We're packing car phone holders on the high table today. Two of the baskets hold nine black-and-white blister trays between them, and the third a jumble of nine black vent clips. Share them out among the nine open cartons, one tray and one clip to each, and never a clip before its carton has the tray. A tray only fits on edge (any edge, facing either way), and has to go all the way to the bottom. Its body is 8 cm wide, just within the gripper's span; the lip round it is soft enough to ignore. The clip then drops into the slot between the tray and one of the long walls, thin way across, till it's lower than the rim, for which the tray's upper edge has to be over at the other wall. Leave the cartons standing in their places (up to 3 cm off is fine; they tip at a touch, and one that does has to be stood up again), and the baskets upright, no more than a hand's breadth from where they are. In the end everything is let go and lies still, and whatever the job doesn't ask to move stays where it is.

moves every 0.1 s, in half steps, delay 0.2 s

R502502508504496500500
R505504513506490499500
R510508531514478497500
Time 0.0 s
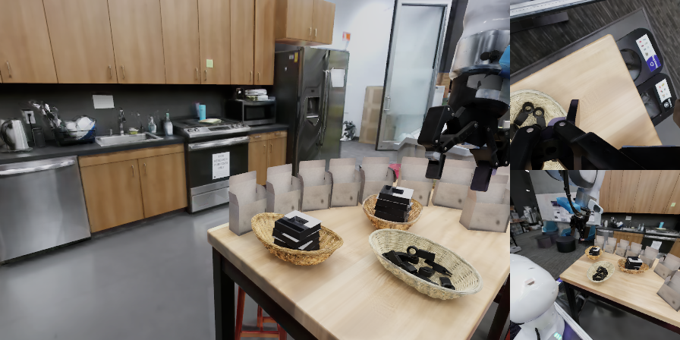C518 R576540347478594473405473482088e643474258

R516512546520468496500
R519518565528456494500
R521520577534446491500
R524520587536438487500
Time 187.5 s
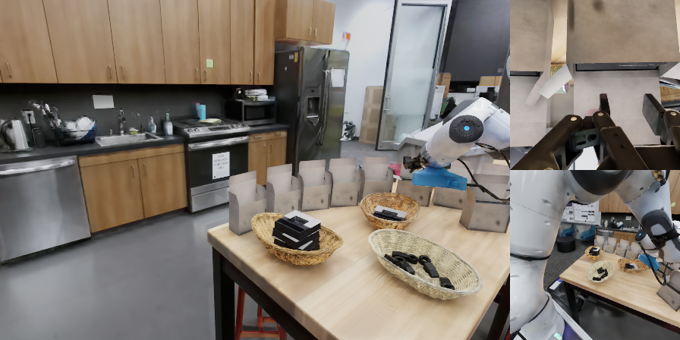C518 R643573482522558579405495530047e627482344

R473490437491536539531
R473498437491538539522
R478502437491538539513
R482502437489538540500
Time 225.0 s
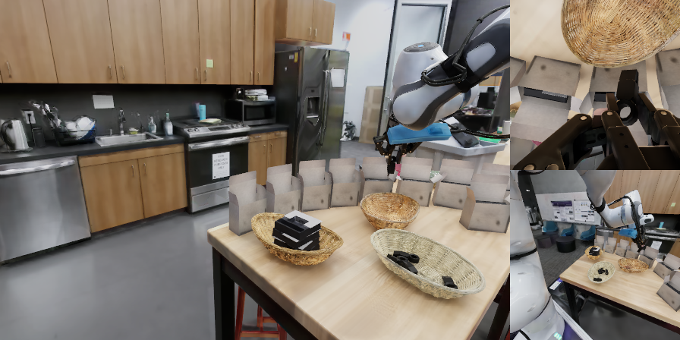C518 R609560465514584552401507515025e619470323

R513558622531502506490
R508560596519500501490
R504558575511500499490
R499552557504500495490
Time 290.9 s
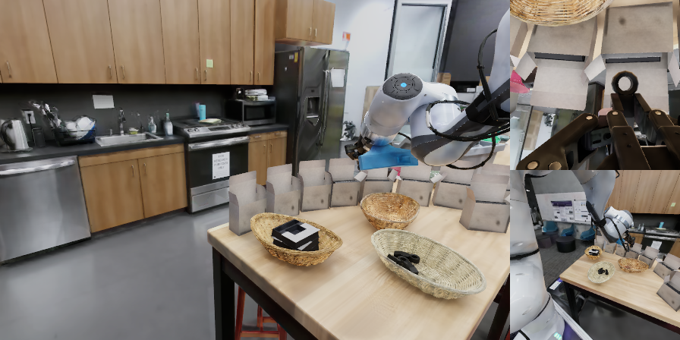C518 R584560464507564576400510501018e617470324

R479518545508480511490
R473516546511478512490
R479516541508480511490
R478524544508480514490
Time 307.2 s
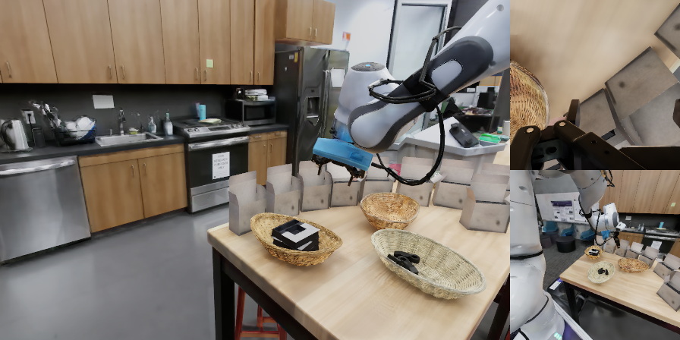C518 R559573443496593536414479546088e615471325

R447498469459512533500
R445500473457512534500
R441502475457512534500
R439502478455512535500
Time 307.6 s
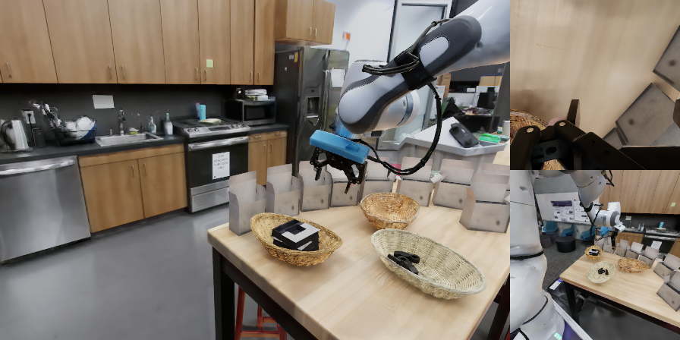C518 R555575434487598516422480559088e615471326

R439502478454512536500
R437502479454512536500
R433500477453512534500
R429498474451512531500
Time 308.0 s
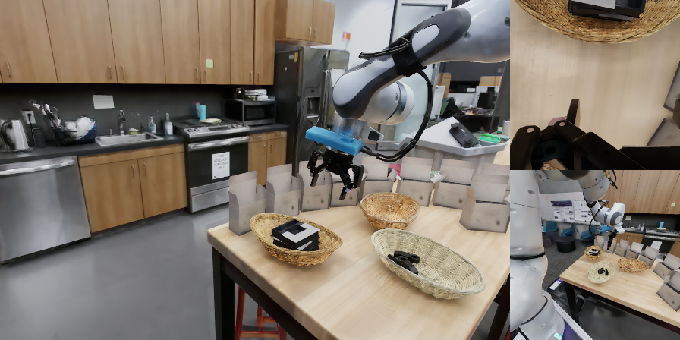C518 R549578426477597495429487570088e616473330

R424496468449510527500
R420494466447510524500e499550575
R435490485461506521500e496542561
R438492490465506519500
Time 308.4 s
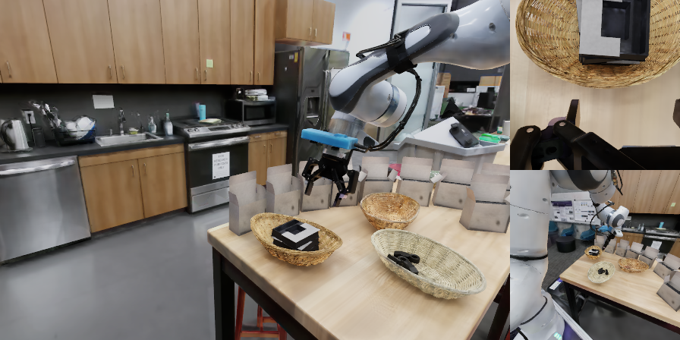C518 R542580416469591472433500575088e618476336

R441494491467506515500
R442494490467506515500
R452494503476506515500
R457498509481506515500
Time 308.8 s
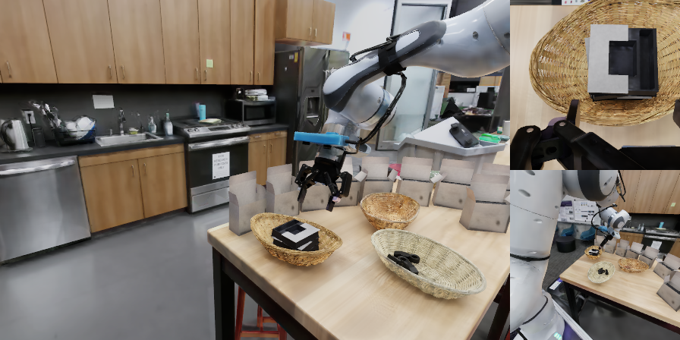C518 R537580410466584458434511574088e617480342

R461500512482506514500
R463500511484504513500
R461500512486504512500
R463498515488506511500
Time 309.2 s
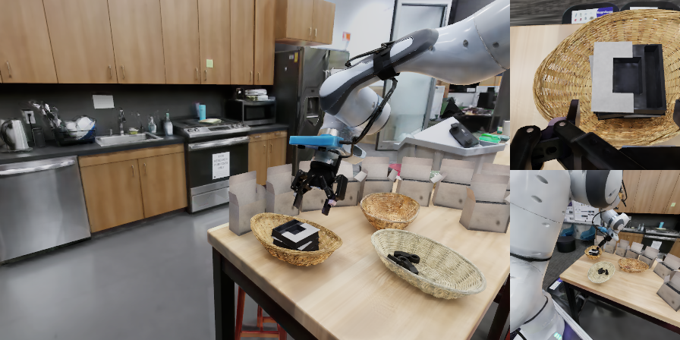C518 R535582407465580451434516574088e617483345

R466500518490506512500
R470504521490506512500
R473504521493506513500
R475500525495506512500
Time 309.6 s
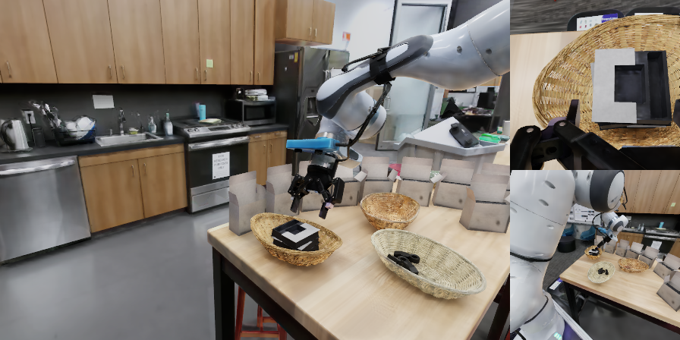C518 R533584406465578448434519573088e617485347

R475496525495506512500
R474492528497506511500
R476490527497504511500
R476490527497504511500
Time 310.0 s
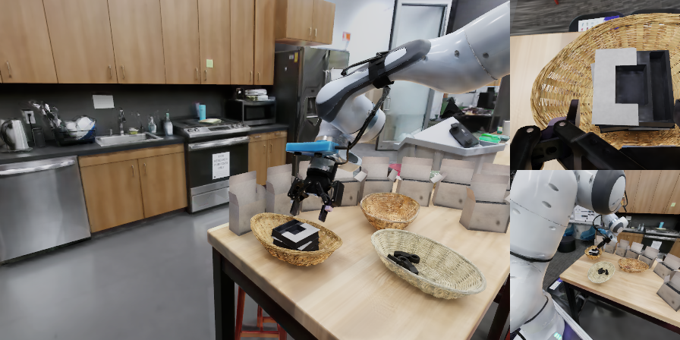C518 R533585405465577447434520573088e617486349

R476490527497504511500
R481494524498504510500
R489496517499502507500
R494500510
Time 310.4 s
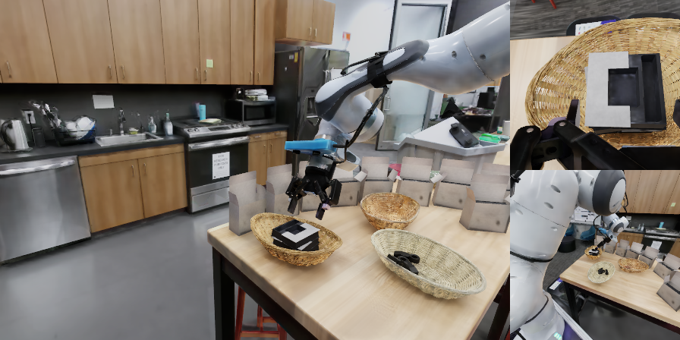C518 R530584408461575447435519574088e617487350

R499500503
R499498498
hold
R503498496
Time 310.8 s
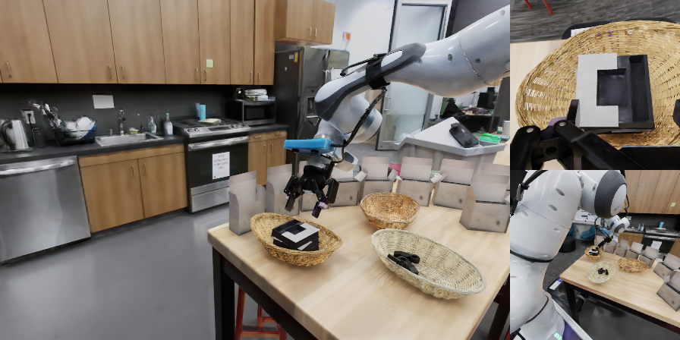C518 R529584409460574446436518574088e616488351

R504498498
R504500498
R504500498
R504498498
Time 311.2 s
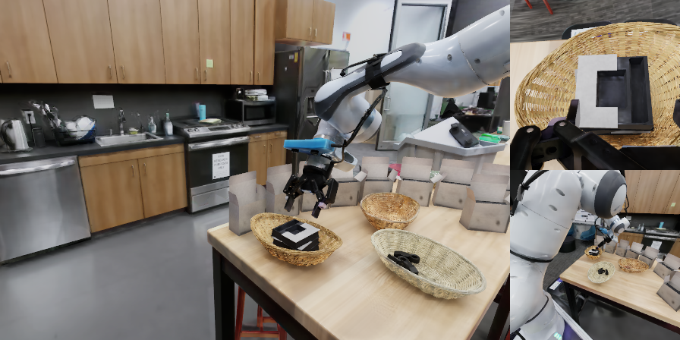C518 R529584409460574446435518574088e616488351

R504500498
R504500498
R504500498
R504500498
R504500498
R504500498
R503500496
R503500496
R503502496
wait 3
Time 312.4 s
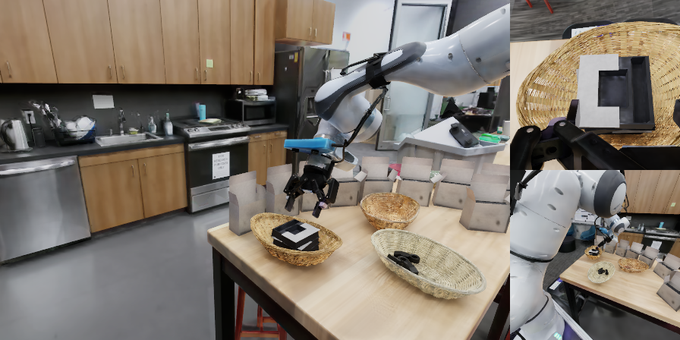C518 R530584408460574446435518574088e616488351

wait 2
R497510499503506505500
R496520497502508508500
R496520497502510508500
R498522496503506505500
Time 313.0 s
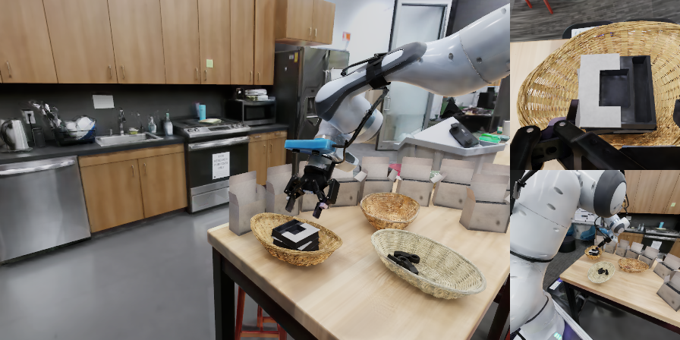C518 R530584408458574447436517575088e617488350

R496520497
R495516498
R497510495
R500506491
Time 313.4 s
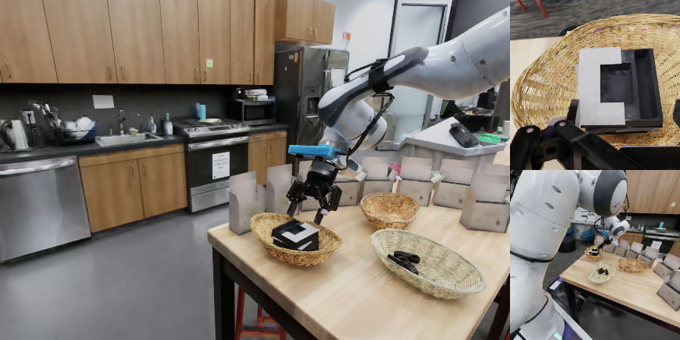C518 R531588408456573448437516576088e617487350

R503504489
R501500493
R498498496
R493498499
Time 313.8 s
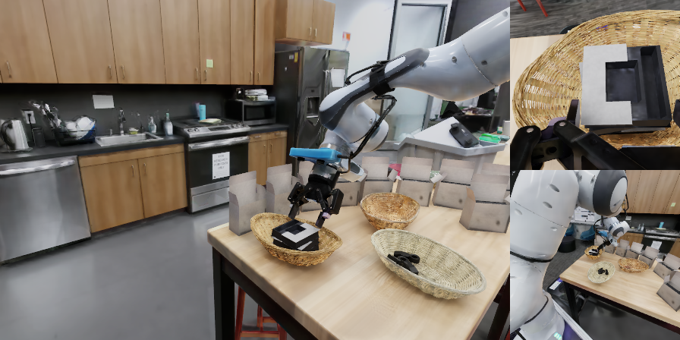C518 R532589406456573448437516576088e618486349

R491498500
R491500500
R491500500
R493500499
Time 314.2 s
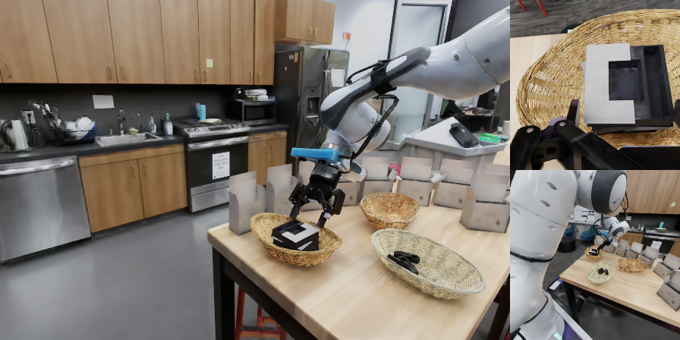C518 R532589406456574449437515576088e618486348

R496498500
hold
hold
hold
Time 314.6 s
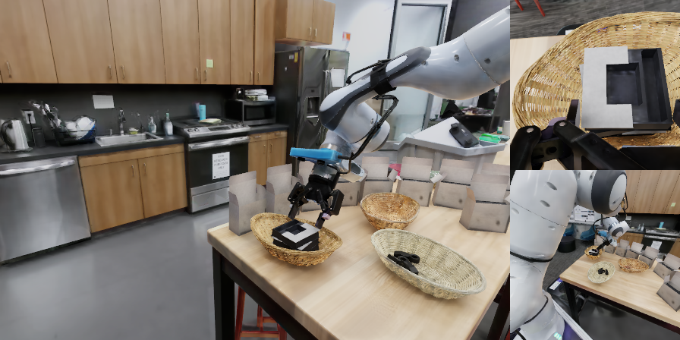C518 R531589406455574449437515576088e618486348

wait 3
R500506500
R500512500
R501516502
R501516502504500503500
R499516503507502505500
R499514503511502508500
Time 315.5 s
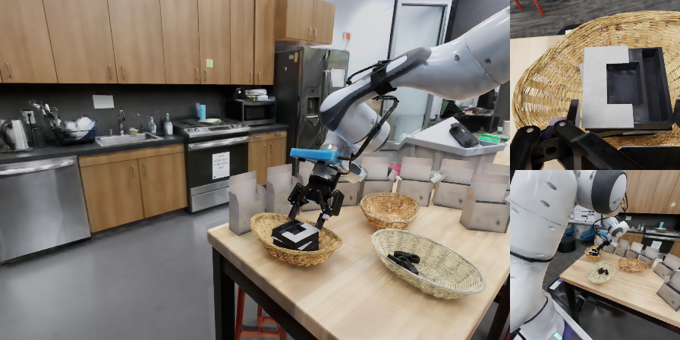C518 R531590406455574450438513577088e618486348

R502512499511500508500
R504508498513500507500
R505504497513500507500
R504500495509500504500
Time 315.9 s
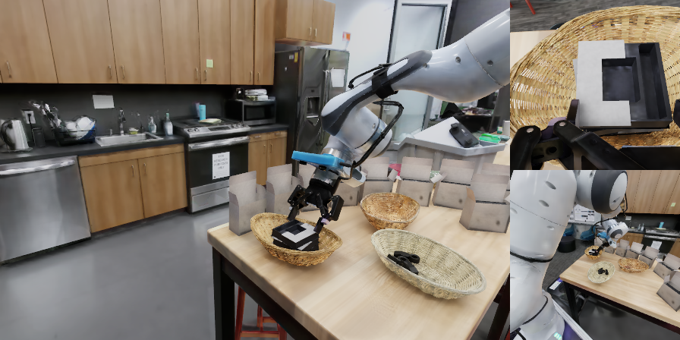C518 R530592407451574454438508578088e619485348

R504498495505500502500
R503498496
hold
hold
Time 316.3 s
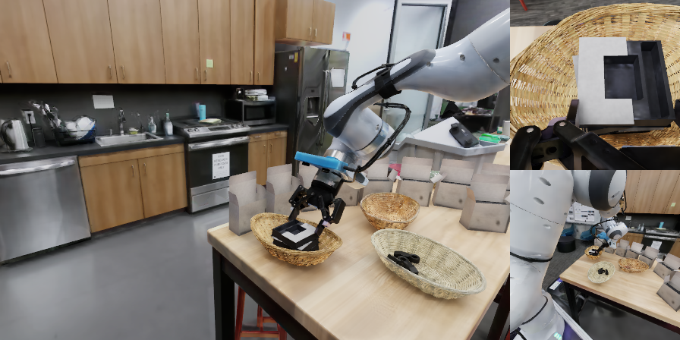C518 R531592406450575457438504578088e619484346

hold
hold
hold
hold
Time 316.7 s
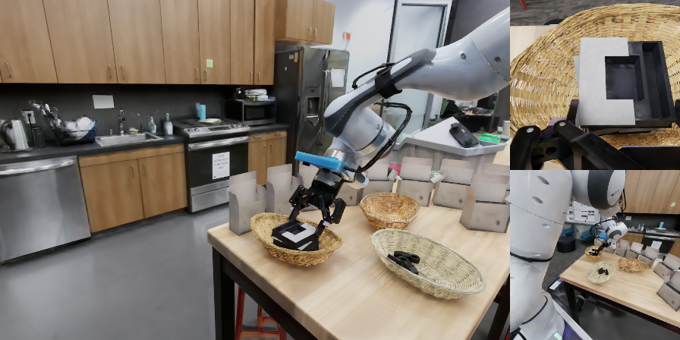C518 R531592406450575457438503578088e619483346

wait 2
R500500500500500500474
R500500500500500500474
R500500500500500500477
R500500500500500500486
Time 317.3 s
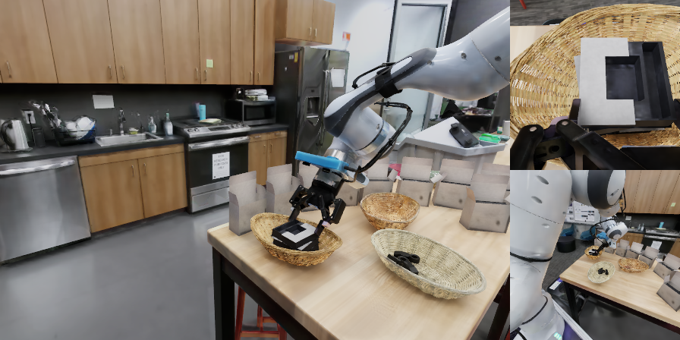C518 R531592406450575457438503578075e619483345

R499502498500500500490
R499502498500500500490
R499502498500500500490
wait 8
R500492500
R500486500
R502470504504498498490
R504456507508498498490
R509440518518494495490
